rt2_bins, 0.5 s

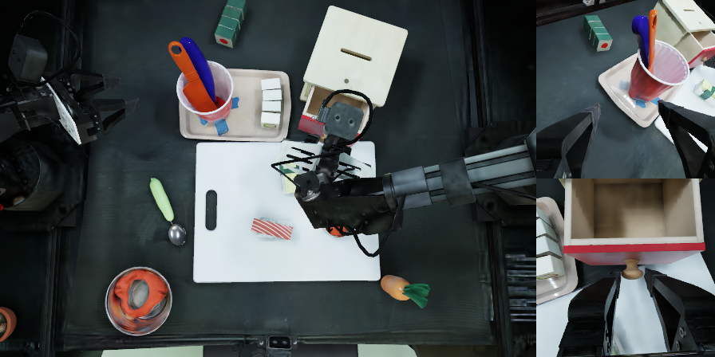R 57 -93 66, 62 -20 -76, -33 -95 -2, 24. L 131 259 135, 47 -76 -44, -69 -63 35, 60. Camera -99 17 713, 14 0 -99, -1 -100 0

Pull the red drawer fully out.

0 117 132 127 128 128 128 231 128 128 128 128 128 128 0
